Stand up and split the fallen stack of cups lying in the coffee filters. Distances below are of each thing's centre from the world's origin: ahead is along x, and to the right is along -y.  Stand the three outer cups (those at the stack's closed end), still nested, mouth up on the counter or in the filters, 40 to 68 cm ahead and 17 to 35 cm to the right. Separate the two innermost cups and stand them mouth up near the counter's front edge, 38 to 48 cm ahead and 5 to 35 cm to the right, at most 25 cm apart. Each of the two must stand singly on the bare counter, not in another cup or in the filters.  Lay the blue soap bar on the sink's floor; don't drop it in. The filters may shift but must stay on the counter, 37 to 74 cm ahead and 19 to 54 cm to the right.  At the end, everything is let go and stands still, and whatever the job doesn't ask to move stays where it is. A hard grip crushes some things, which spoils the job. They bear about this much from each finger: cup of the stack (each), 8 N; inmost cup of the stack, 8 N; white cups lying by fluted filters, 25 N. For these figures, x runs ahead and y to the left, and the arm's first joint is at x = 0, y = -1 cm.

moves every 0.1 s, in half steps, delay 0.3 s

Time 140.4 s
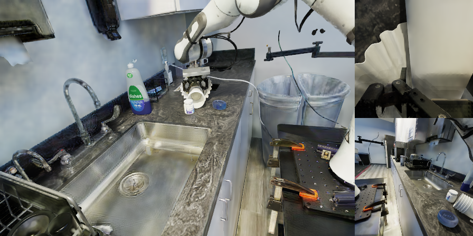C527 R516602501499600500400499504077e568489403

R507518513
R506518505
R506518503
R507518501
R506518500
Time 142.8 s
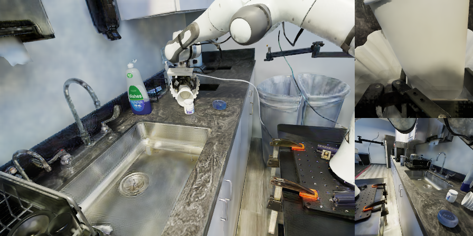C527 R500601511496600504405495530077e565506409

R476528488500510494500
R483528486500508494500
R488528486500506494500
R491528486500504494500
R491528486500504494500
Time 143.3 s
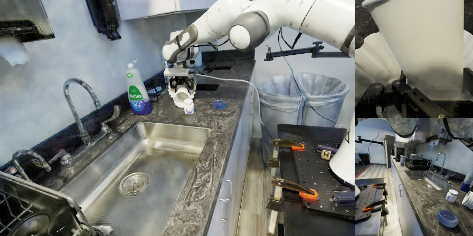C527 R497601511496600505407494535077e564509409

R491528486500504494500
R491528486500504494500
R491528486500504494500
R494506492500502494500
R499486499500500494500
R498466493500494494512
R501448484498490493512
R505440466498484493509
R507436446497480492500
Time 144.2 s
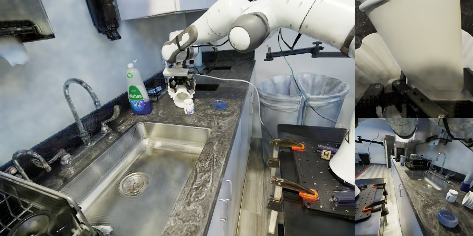C527 R496599511495600505406494535079e564509409

R511450428497480492500
R516466419497482492500
R523480423498486490500
R527488440500490492500
R531492450500492492500
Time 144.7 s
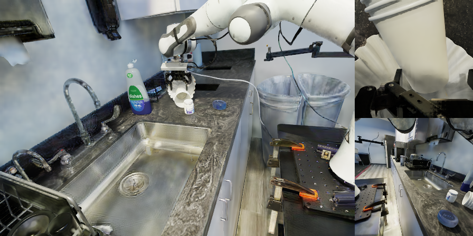C527 R492591506494600505403493524089e563503406

R531492458500494492500
R530492462501494493500
R526490464503494491500
R523490464503494491500
R522488463501494493500
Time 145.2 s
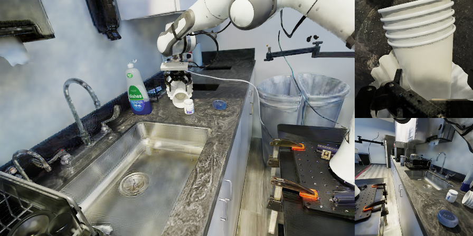C527 R492591499494600503402494519089e562494401

R522488465501494493500
R523490472503496494500
R523490481503496494500
R524492484503498494500
R521492487501498493500
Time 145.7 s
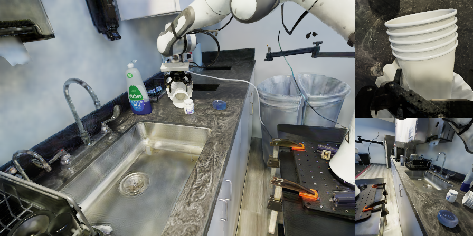C527 R492590495494600503401494516089e562490399

R519492488501498493500
R519492488503498494500
R517492488503500494500
R514494491
R508496494
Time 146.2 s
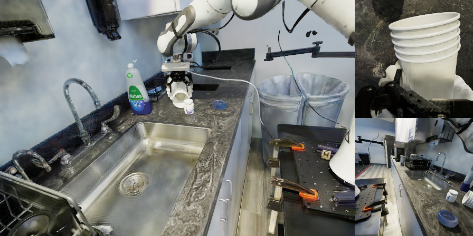C527 R493590494495600503401495515089e563488398

R504500498
hold
R499502504
R497502506
R496500504
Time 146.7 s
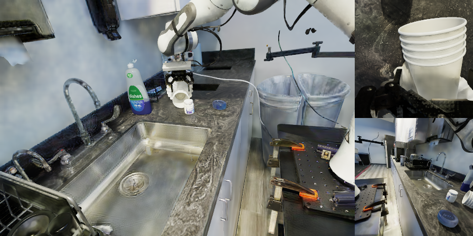C527 R495589492497600504401497514089e563486396

R496500504
R496502504
R496502504
R496502504
R496502504
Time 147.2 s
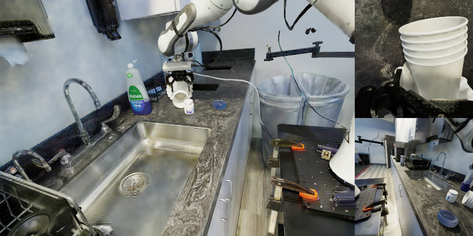C527 R496589492497600504401497515089e563486396

R496502504
R497502503
R497502503
R499504501
R499504501
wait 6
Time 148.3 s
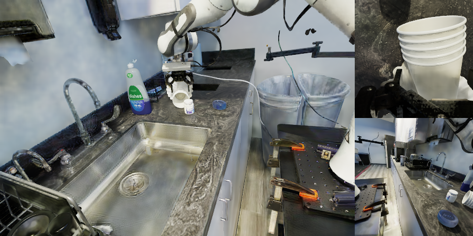C527 R495589493497600504401497515089e563487396

R497510494499490499500
R493520487499482499500
R491538486499482499500
R490552488499486501500
R481544496500498503500
R472530504500510503500
R462514505500522503500
R454506508499528504500
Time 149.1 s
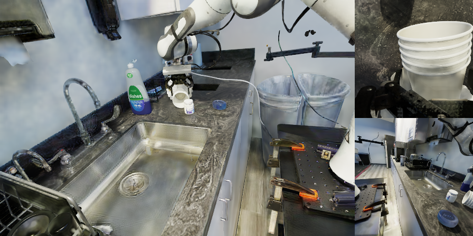C527 R494595491499600504401498510089e561489397

R452504504499532504500
R453504503497532503500
R465504500496524502500
R476502496497514500500
R491486495497506500500
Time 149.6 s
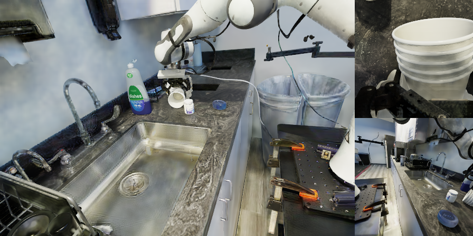C527 R488597493498600506404497526089e559494398

R500468492
R502440489496500502500
R504418484494496500500
R505404480494496500500
R506398479494494500500
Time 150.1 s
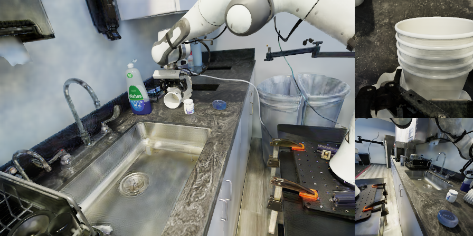C527 R486595495498600507405496531089e559496398

R506426479494494500500
R509456479494494500500
R509482481494494497500
R511496483494494497500
R511498483494494497500
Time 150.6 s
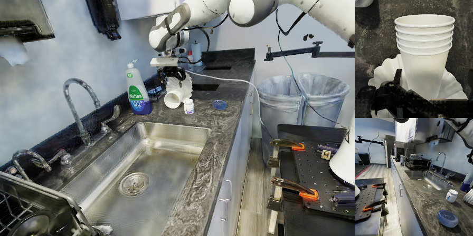C527 R485580495497600506405495531089e560492397

R509496484496494499500
R507496487497494497500
R505494489
R504494490
R503494491
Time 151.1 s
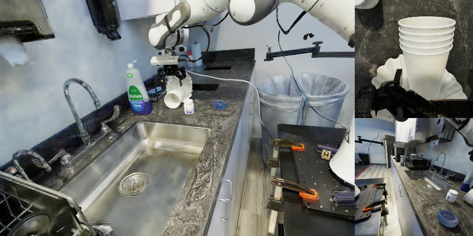C527 R486581494498600505405496530089e560491397

R503496494
hold
hold
hold
R497502500
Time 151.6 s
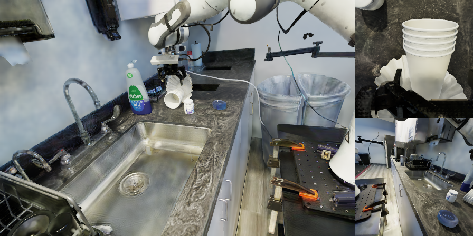C527 R487580493499600504404498528089e560490396

R496502502
R496502502
R496502502
R497502503
R497502503
R497502503
R497502503
R497502503
R497502503
R497502503
R522484491501490501500
R547468479500478500500
R571454465500470500500
R588444454499464499500
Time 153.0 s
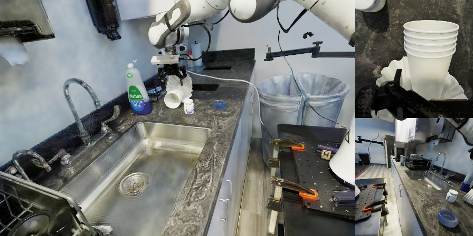C527 R487580492499600504404498528089e561488396

R593442445499464499500
R599452439500460497500
R600466435500458497500
R589478441500462497500
R589488441500460497500
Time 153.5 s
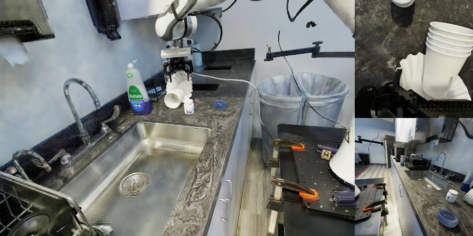C527 R497573489497600503400497509089e566478392

R590494442500456497500
R576496451503462497500
R579498451503460497500
R585496451503458497500
R575496458501464499500
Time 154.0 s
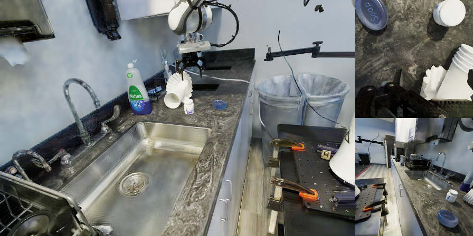C527 R514571480499600500402499482089e577464385

R579500459503464500500
R578506461503464500500
R578510461503464500500
R560506469503472500500
R547508476506480500500
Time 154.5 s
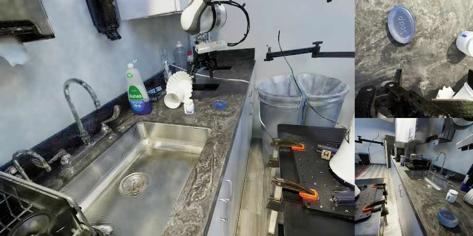C527 R527573473500600499408499461089e584457381

R536508482506484500500
R531510485506486500500
R528510488506488500500
R525506494506490500500
R523502497506492500500
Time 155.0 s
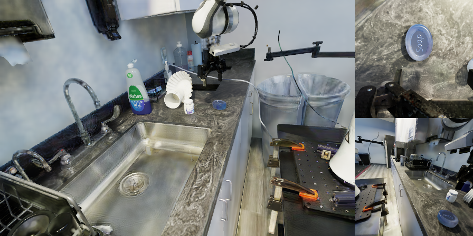C527 R536576468500600498413499450089e589454378

R521500498506492500500
R518500498506494500500
R518500498504494498500
R516496501504494498500
R510492504506494500500
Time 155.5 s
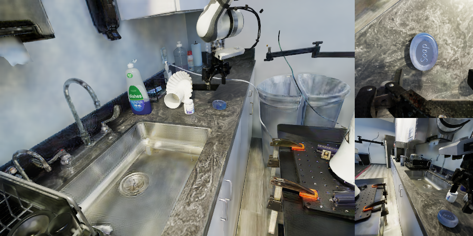C527 R540580466500600498416499446089e591453378

R507490507506496500500
R504488507506496500500
R504488507506496500500
R504488507506496500500
R504488504
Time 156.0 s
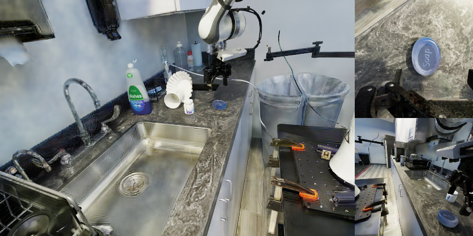C527 R541581465500600498416499445089e591453378

R501492501
R499496499
hold
hold
hold
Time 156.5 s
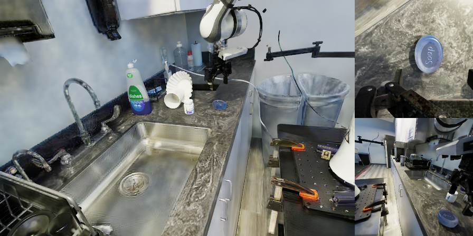C527 R542579466500600500417500444089e592452377

hold
hold
hold
hold
hold
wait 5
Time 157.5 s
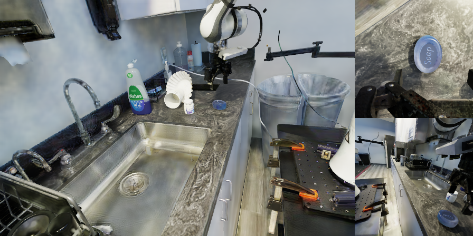C527 R542579465500600500417500444089e592452377

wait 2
R499526501
R497550503
R496574502
R496584499
R496582499
R496564499
R496550502
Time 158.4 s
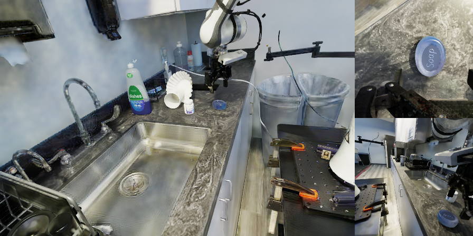C527 R542587466502600501417502444089e589455379

R496536502
R496528502497498506500
R496524502497498506500
R496522502
R494520503
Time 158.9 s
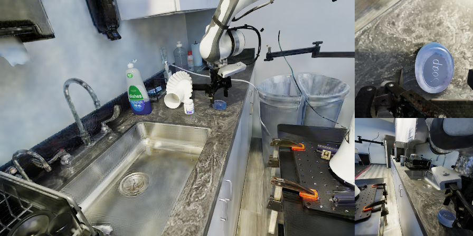C527 R542598465502600501416502445089e584459383

R493520502
R493520502
R494514503
R494508503
R494502503
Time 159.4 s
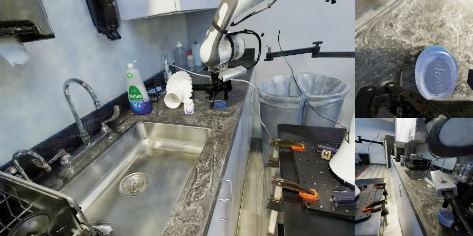C527 R542602465502600501416502445089e583460385

R493500504499496504460
R493500504499496504460
R496500504500498503460
R497500503499498501460
R499500501500500500466
